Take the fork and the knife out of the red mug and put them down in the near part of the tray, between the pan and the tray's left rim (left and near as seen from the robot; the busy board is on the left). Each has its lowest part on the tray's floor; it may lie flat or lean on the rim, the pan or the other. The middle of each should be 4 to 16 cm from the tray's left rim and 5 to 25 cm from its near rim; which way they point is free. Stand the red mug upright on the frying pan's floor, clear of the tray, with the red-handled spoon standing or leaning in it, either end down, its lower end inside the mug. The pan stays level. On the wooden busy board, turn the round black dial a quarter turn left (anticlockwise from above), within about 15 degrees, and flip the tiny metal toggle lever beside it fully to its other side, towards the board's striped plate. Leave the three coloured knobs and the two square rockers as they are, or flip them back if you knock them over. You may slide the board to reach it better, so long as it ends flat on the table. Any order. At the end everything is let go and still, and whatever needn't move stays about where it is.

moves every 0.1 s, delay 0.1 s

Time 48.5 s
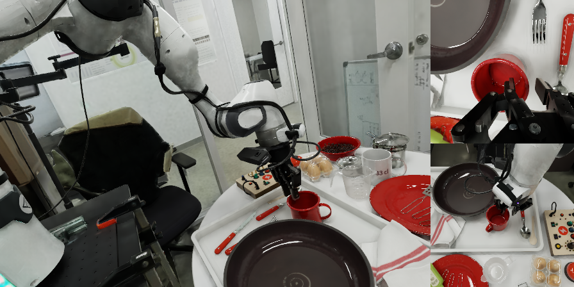C520 R525617413506598483461518590037e444470395

R508516505
R507514506
R507512506
R507511506
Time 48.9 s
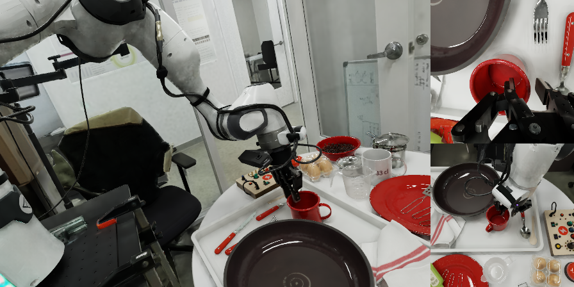C520 R525619412507598483461518590037e445472395

R506511505
R506510504
R504507503
R503504503
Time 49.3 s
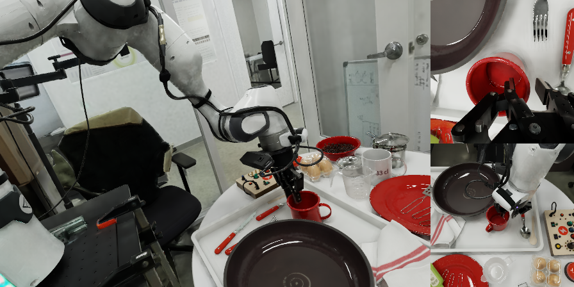C520 R526621413507598484461518590037e446474394

R501500502
R500498501
R499498500
R498498499
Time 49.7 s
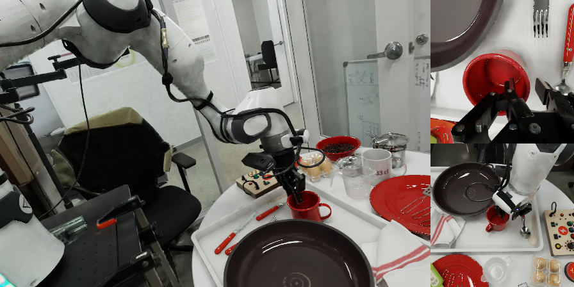C520 R528622414507599484461517590037e446476394

R498498499
R498498499
R498498499
R498498499
R498498499
R498498499
R498498499
R498498499
R498498499
R498498499
R498498499
R498498499
R498498499
R498499499
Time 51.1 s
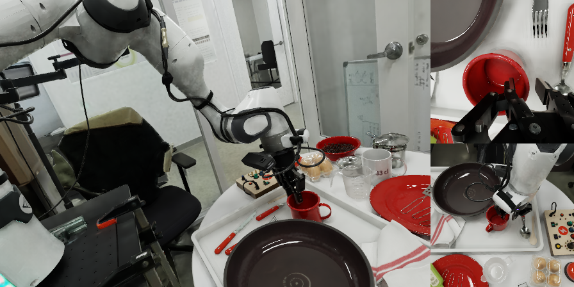C520 R527622414507599484461517590037e446476394

R499499499499500500463
R499500499499500500463
R499500499499500500466
R500500499499500500477
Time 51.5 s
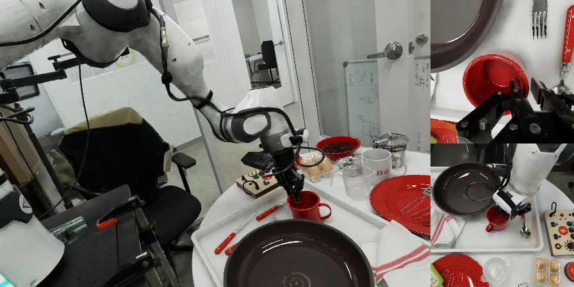C520 R527622414506599484461517590018e446475394

R501500499500500500487
R501500499500500499492
R501500499500500499492
R501500499500500499492
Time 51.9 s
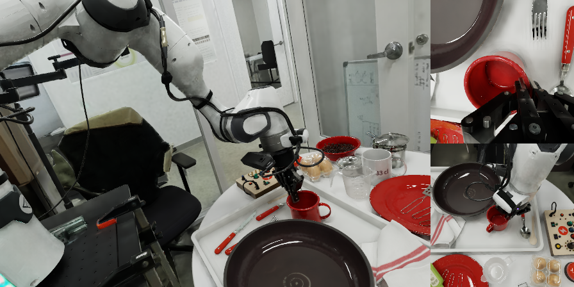C520 R527622414506598484461517590008e446474394

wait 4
R502478501
R502456501
R500436498
R496424494
R492442493
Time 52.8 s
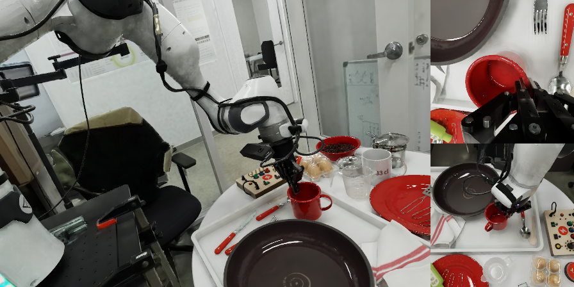C520 R529612414509598484462518591008e444468395

R489464493499499503492
R490484494499499503492
R494496495498498503492
R497500496498498502492
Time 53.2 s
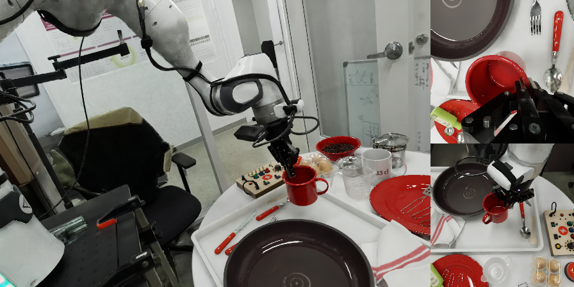C520 R527600413508599485463517592008e441457394

R499500498499497502492
hold
R502498501
R502498501
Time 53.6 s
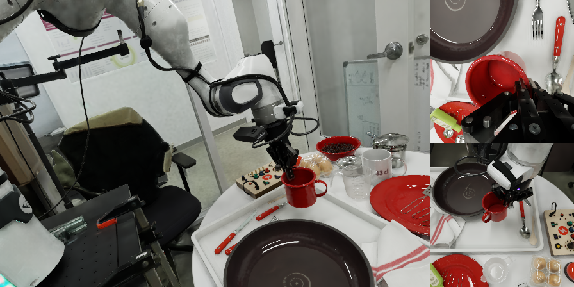C520 R526600412507598484462518591008e441456394

R503498502
R503498502
R503499501
R502500502
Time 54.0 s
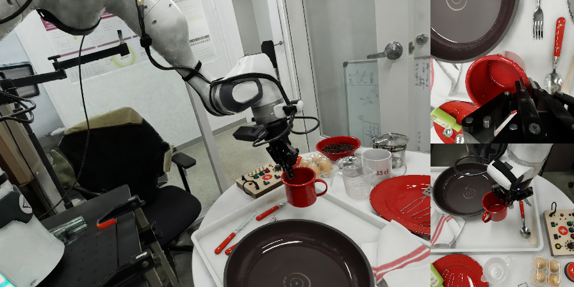C520 R526600411506598483461518590008e441456393

R501501502
R500502502
R500502502
R500502502
R500502501
